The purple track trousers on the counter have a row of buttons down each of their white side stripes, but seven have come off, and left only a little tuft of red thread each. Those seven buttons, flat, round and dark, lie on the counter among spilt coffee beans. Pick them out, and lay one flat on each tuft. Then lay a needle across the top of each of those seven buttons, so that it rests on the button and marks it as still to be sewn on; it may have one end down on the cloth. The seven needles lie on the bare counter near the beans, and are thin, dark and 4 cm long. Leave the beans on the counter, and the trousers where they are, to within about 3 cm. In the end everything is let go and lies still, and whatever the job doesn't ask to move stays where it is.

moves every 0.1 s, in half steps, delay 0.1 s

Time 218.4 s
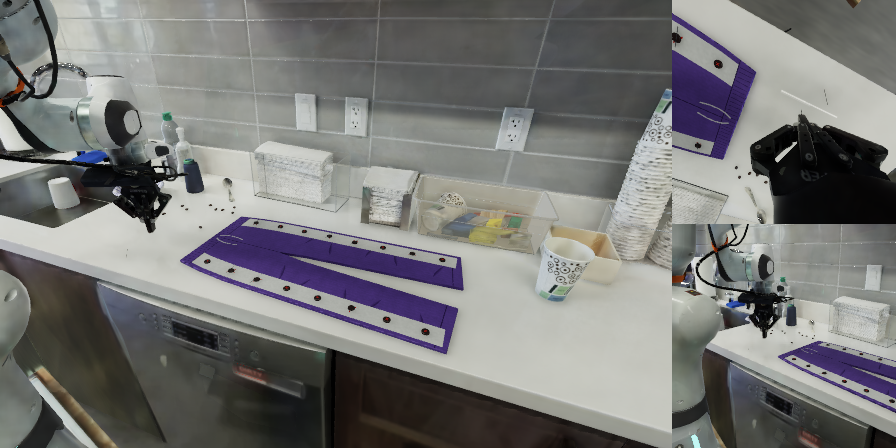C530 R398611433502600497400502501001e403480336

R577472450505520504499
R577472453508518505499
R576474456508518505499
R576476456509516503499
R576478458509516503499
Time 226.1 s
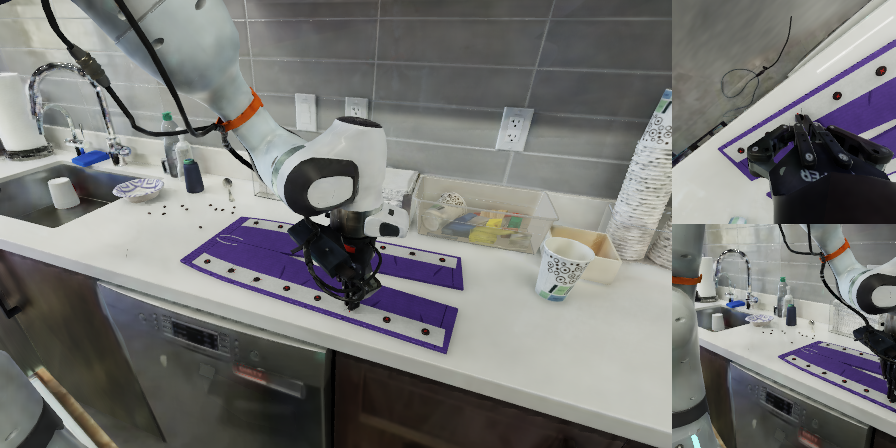C530 R515618374500600500449500586008e431483329

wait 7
R500486500
R500474500
R492458503500494500515
R486446504498488501515
R467444507498480501513
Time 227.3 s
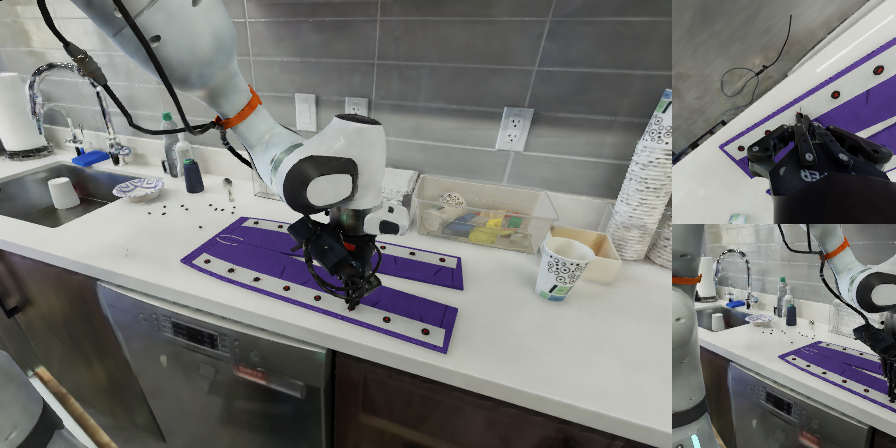C530 R515616375501600501448499586021e429482328

R453448509497476502500
R432458513495474503500
R417466515495472503500
R405474519494472502500
R399478520494470502500
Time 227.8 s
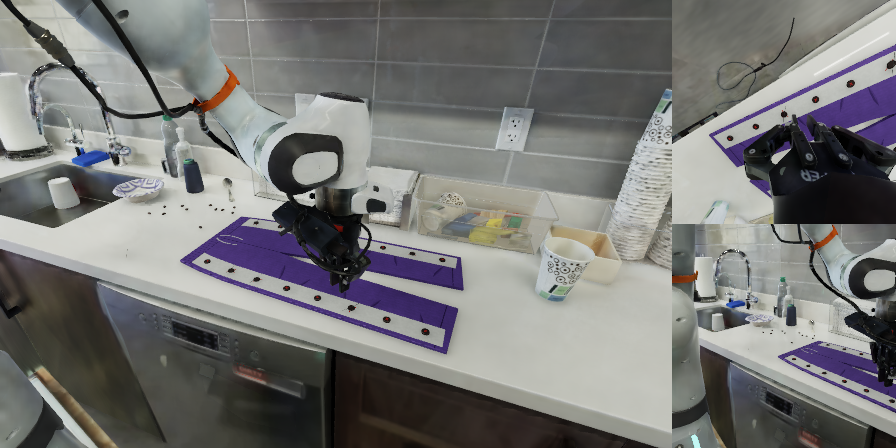C530 R506610380500600502437499577024e423479324

R396482520496470500500
R396484520496472500500
R398486518496472500500
R400486519497472499500
R402488521497472499500
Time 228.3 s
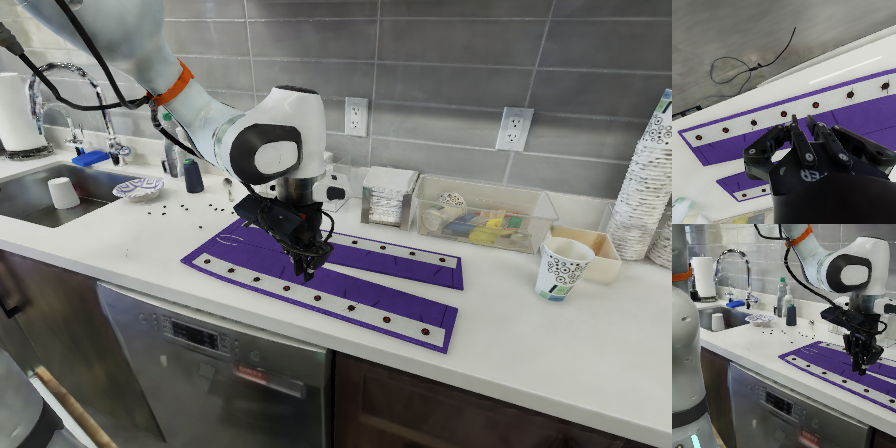C530 R485609387499600501424499565024e415476320

R404490521496472498500
R405490523498472497500
R407492522498472497500
R408492524498472497500
R409492525500472496500
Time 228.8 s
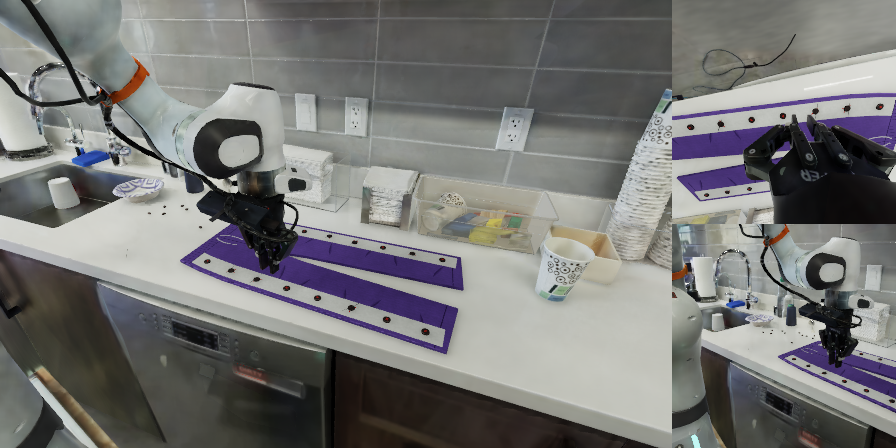C530 R469609392499600500415499553024e409475317

R410492527501472497500
R410492527501472497500
R410492527501472497500
R410492530501472497500
R408494531502472499500
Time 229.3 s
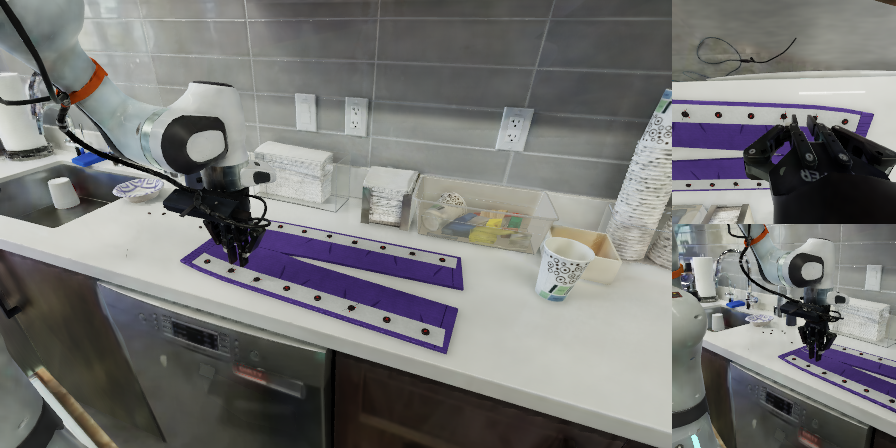C530 R452609398500600499408500538024e405475315

R409494533502474499500
R407494534502474499500
R407494534502474499500
R406494535501474502500
R405494533501476502500
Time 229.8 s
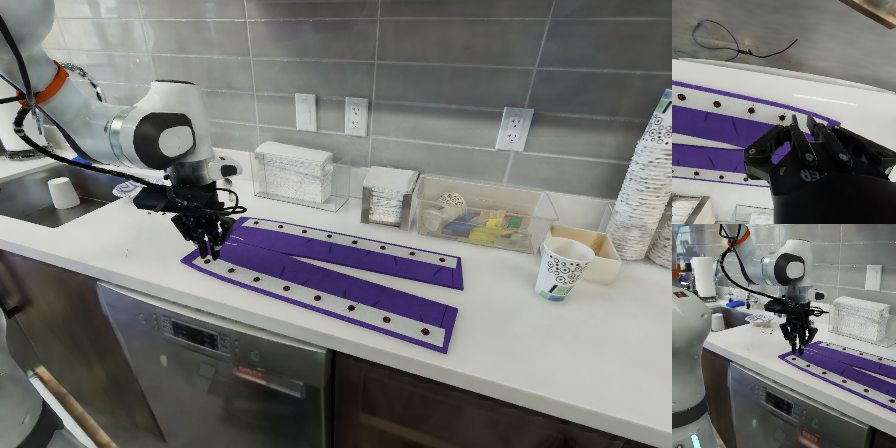C530 R436609405501600499402501522024e402475315

R406494535501476502500
R407494536501474502500
R406494539501474502500
R406494542501474502500
R406494546501474502500
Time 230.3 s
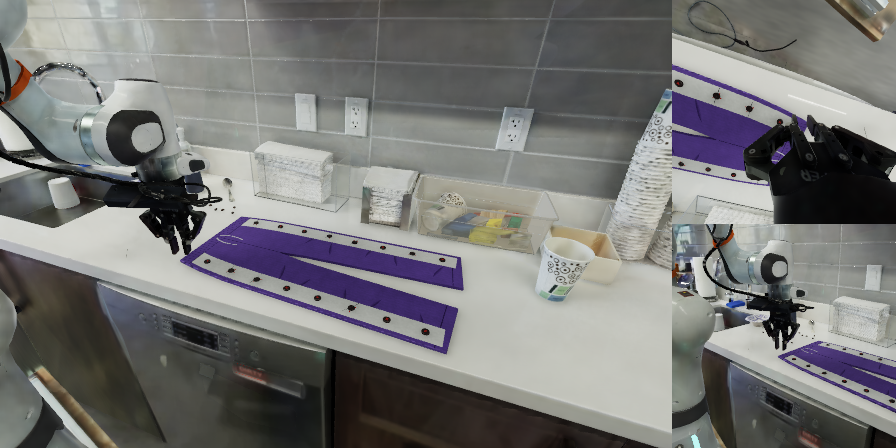C530 R418609410501600500400501506024e400475316

R406496546499474503500
R406498549499476503500
R406500549499476503500
R404504550498476504500
R404506550497476502500
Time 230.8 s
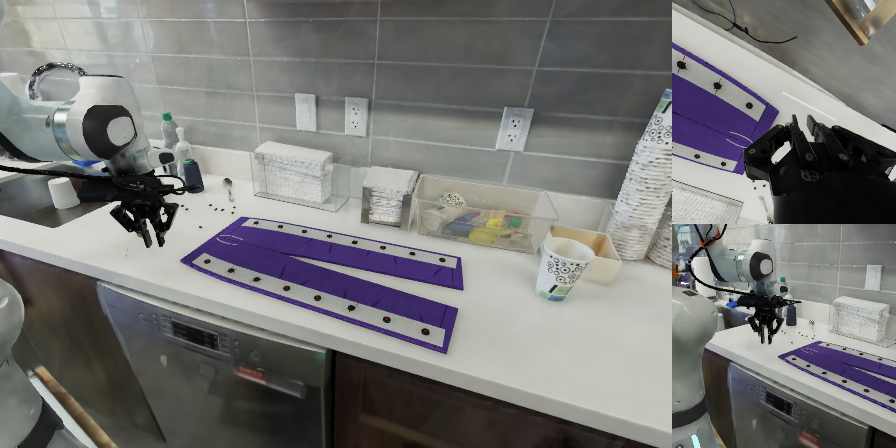C530 R402608416501600501401501490024e398475319

R406512549497474502500
R412518548497474502500
R421524544497474499500
R432530542497474499500
R446532537497474499500
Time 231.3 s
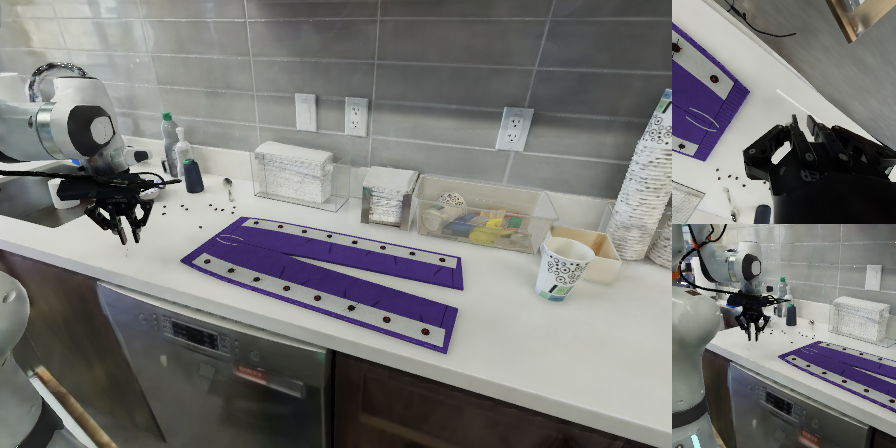C530 R385611422500600500404500474024e398477326

R453532535497474499500
R467530531499474498500
R477528527499476498500
R485524521499484498500
R492520517499490498500
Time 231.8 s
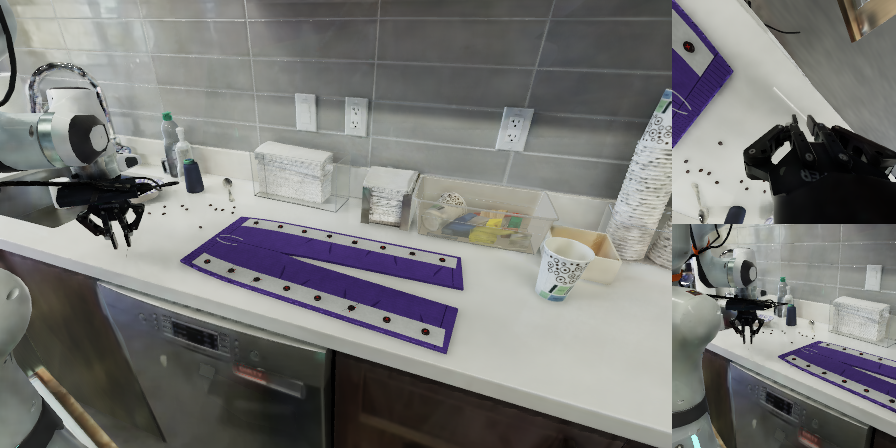C530 R380616424500600500407500463024e399478332

R494516516499494498500
R495514515
R497514514
R497512514
R497514514
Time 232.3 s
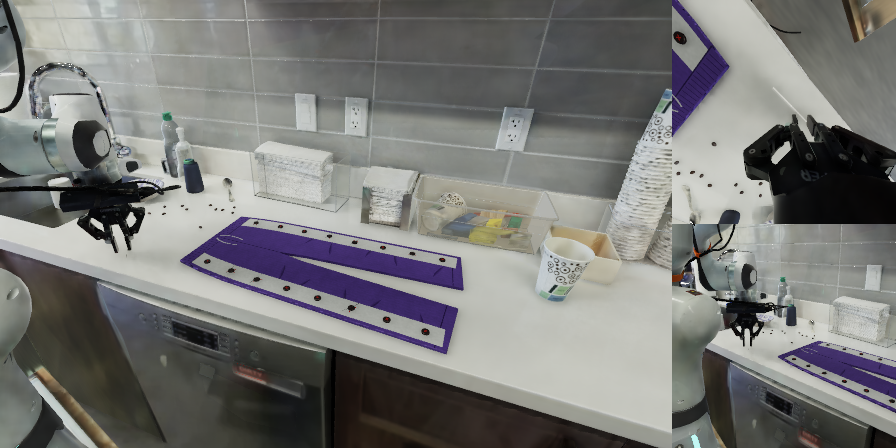C530 R379618425499600500408499461024e399479335

R497514514
R500514514
R500512514
R500512514
R500510514
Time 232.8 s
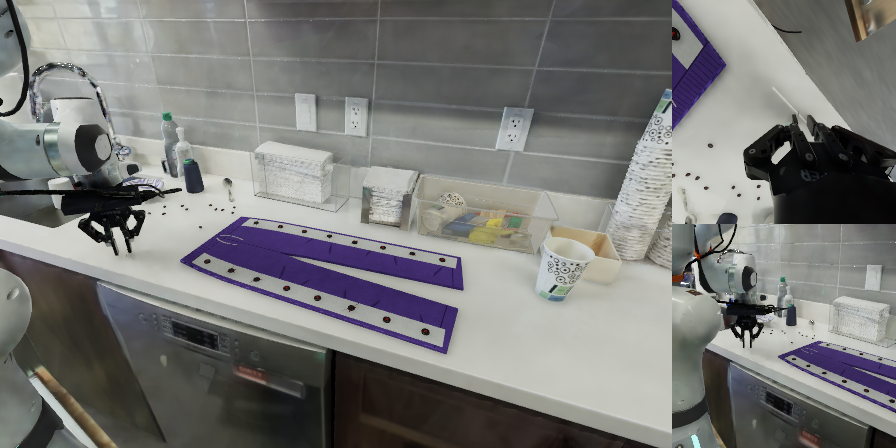C530 R379620425499600499408499460024e400480336

R501510513
R501510513
R501510513
R503510512
R503508512
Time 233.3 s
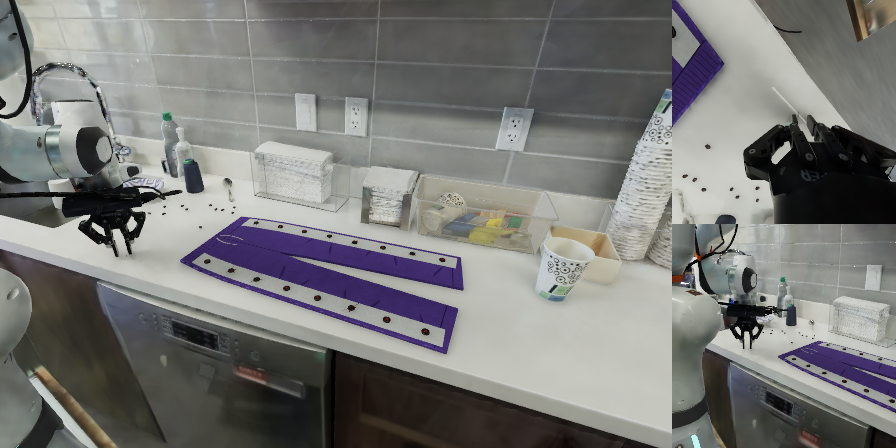C530 R379621425499600499408499460024e400480337

R503506512
R503506512
R503504512
R502504511
R499504510
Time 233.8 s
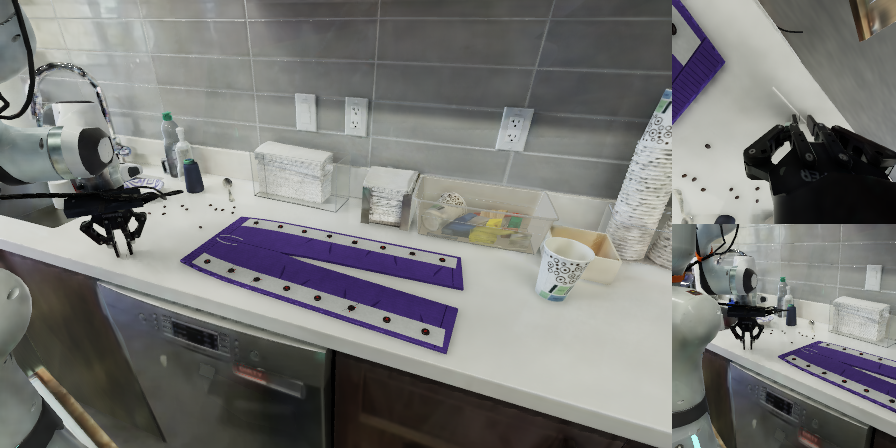C530 R379621426500600500409500459024e400480338

R498502504
hold
hold
R500502496
R500502496
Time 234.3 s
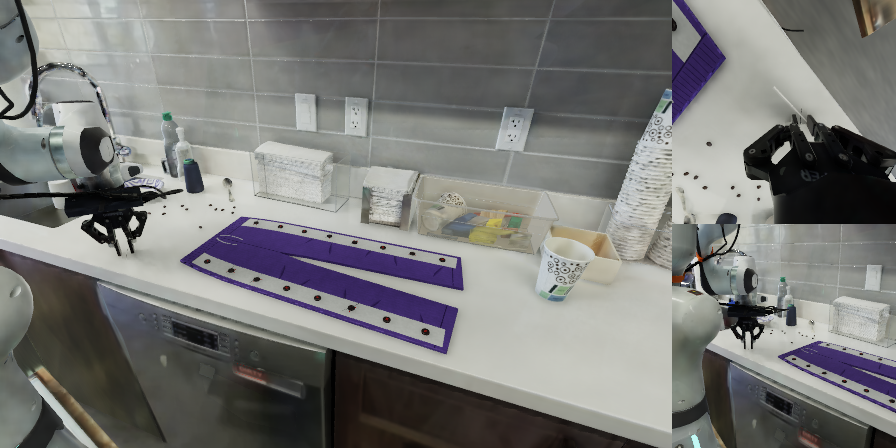C530 R379621427500600500408500460024e400481339

R500502496
R500502496
R500502496
R500502496
R500502496
R500502496500500500476
R500502496500500500476
R501500494500500500479
R503494493500500500489
R506494494
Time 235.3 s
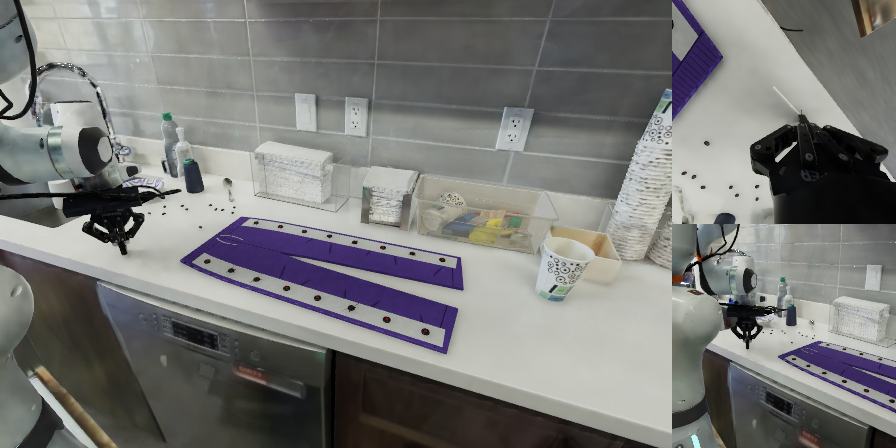C530 R378621427500600500408500460001e400481339

R506492494
R506492494
R506494494
R506492494
R506492494
R506494494
R506478494
R506462494
R511442495500504500499
R518426498500508500499
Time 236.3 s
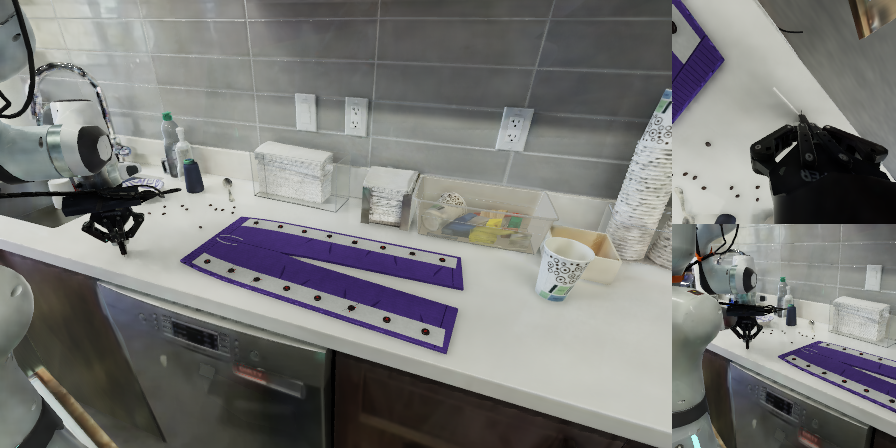C530 R379620426501600499408500461001e400480337

R532426501501512502499
R543430503503514501499
R560446501503516501499
R572460501503516501499
R583472499502516503499
